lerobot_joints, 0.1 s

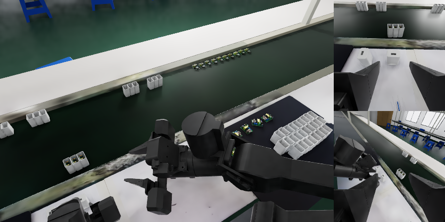R joints 37 51 34 -3 -15 -18, 233 34 268, 56 75 -34, 83 -52 21, 58. L joints -5 65 7 21 -4 -4, 282 190 81, 80 1 -60, 2 -100 1, 54. Camera -14 82 689, 61 -33 -72, -48 -88 0
{"right_j1.pos": 37.1, "right_j2.pos": 51.4, "right_j3.pos": 34.1, "right_j4.pos": -3.4, "right_j5.pos": -14.8, "right_j6.pos": -18.5, "right_grip.pos": 67, "left_j1.pos": -5.0, "left_j2.pos": 64.9, "left_j3.pos": 7.2, "left_j4.pos": 21.0, "left_j5.pos": -4.3, "left_j6.pos": -3.7, "left_grip.pos": 63}

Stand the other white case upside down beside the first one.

{"done": true}
